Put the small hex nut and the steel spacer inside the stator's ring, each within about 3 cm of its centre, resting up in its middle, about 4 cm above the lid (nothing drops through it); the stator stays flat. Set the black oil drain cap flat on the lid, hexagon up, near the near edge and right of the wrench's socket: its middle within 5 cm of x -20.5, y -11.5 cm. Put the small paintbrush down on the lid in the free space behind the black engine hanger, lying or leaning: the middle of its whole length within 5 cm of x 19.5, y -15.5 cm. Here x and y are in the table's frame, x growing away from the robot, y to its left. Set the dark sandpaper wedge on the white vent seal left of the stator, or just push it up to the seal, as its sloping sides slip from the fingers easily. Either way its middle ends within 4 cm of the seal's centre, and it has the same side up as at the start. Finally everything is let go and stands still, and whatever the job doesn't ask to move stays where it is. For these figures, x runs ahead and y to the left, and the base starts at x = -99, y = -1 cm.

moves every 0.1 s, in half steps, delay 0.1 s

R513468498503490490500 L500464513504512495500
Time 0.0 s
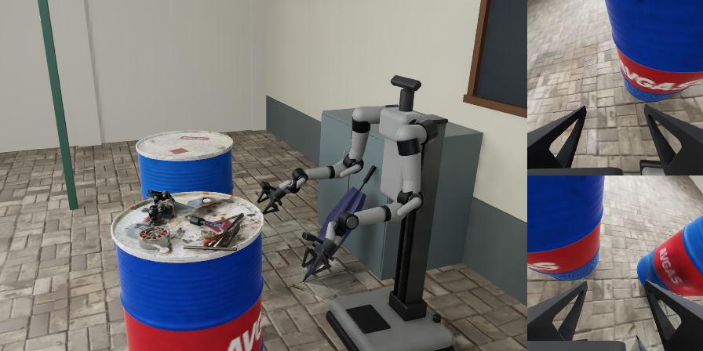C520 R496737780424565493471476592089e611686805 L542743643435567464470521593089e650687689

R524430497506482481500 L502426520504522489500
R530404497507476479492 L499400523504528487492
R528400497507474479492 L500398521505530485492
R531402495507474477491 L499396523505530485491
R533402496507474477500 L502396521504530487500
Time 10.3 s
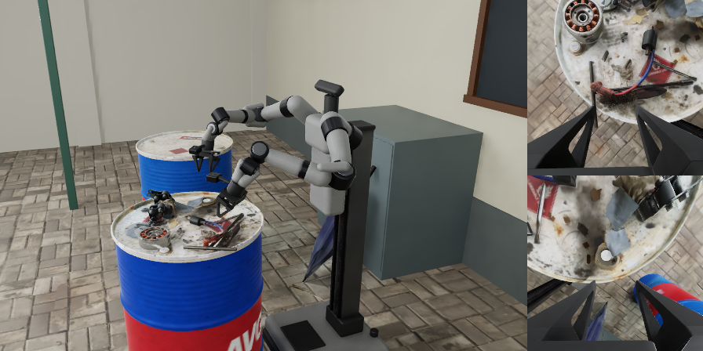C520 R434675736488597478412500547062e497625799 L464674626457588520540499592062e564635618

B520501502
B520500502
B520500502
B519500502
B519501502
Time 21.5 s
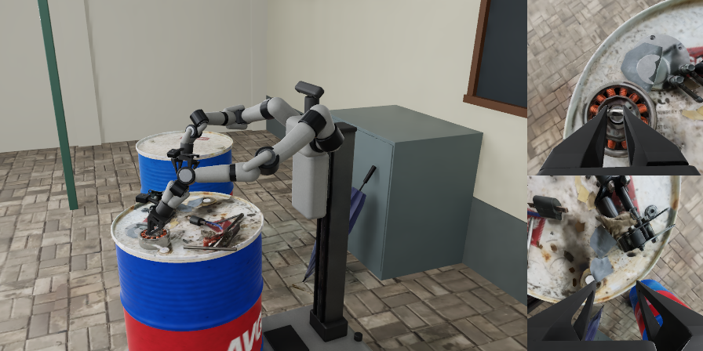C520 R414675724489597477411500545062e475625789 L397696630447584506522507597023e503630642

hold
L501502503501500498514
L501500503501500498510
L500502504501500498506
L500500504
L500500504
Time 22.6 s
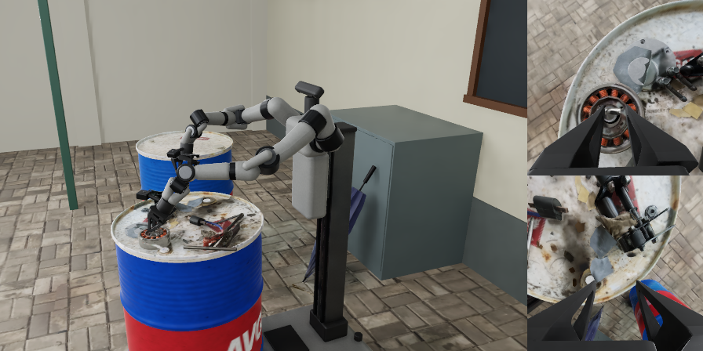C520 R414675724489597477411500545062e475625789 L398693634448585509524504597032e504630640

L548486525496518489500
L562498538496524485500
L571502543496526483495
L571502542496526483495
L562498538496526485494
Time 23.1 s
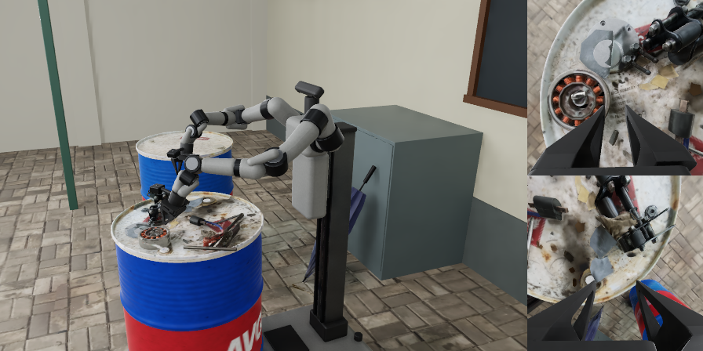C520 R414675724489597477411500545062e475625789 L412692646461590517544502590029e510628633

L557502535496524485500
L538514518496514489500
L521524507498506495500
L509526495
L506528492
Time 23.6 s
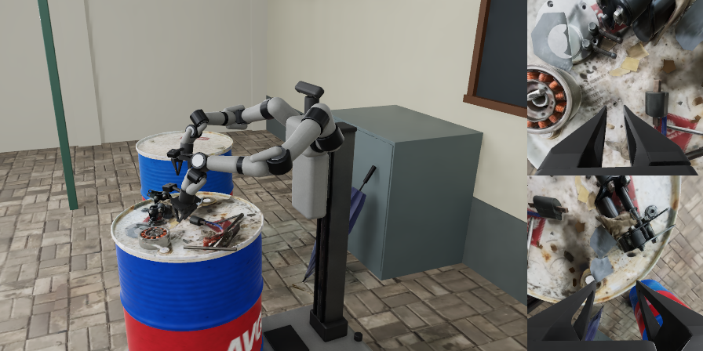C520 R414675724489597477411500545062e475625789 L422695655472594521557498582025e513626630

L500516489
L498506488
L498498490
L498498490
L498498490
L498498490
L499498493
L498498495
L498498495
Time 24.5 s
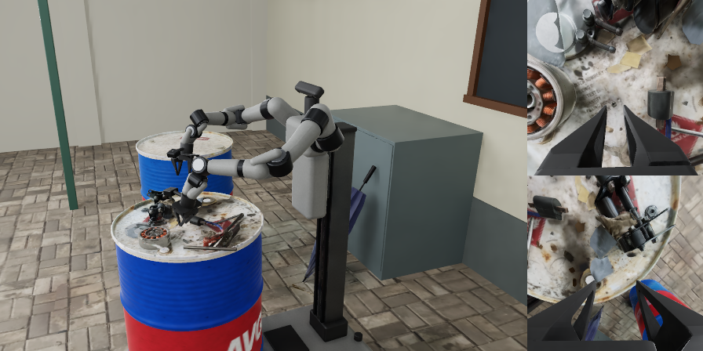C520 R414675724489597477411500545062e475625789 L423699654473594522557498582025e513628630

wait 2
L499506497
L499512497
L498510499
L499512502
L500516504
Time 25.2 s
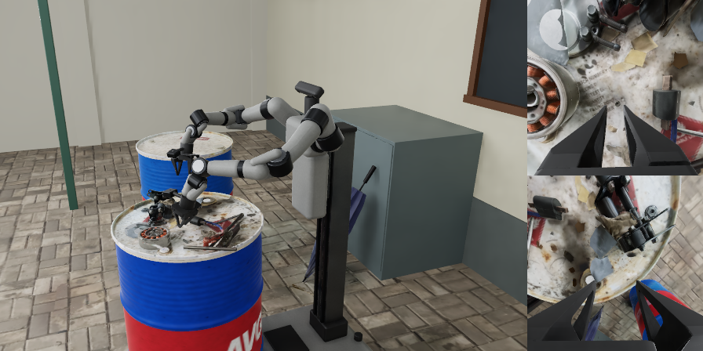C520 R414675724489597477411500545062e475625789 L422699652472594520557499582025e513628630

L500514504
L500514504
L500514504
L499512506
L500512504
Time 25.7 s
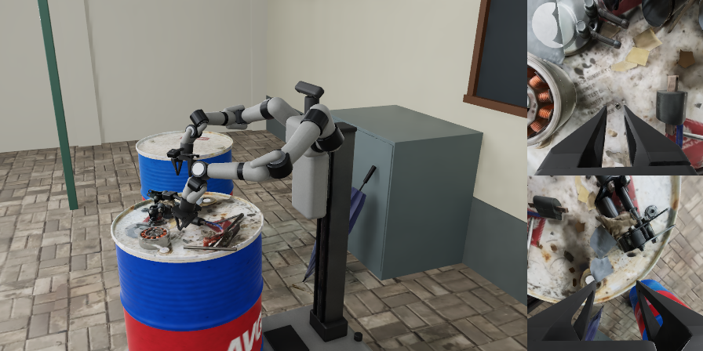C520 R414675724489597477411500545062e475625789 L422702652472594520557499582025e513630631

L500514504
L500512504
L500512504
L500510504
L500510504
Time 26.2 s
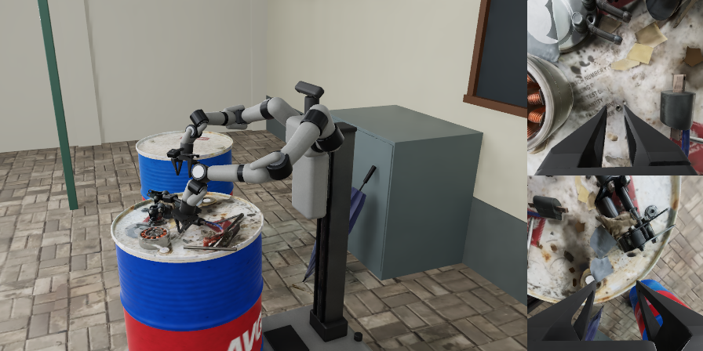C520 R414675724489597477411500545062e475625789 L422705652472594520557499582025e513631631

L500512504
L500512504
L500512504
L500500500
hold
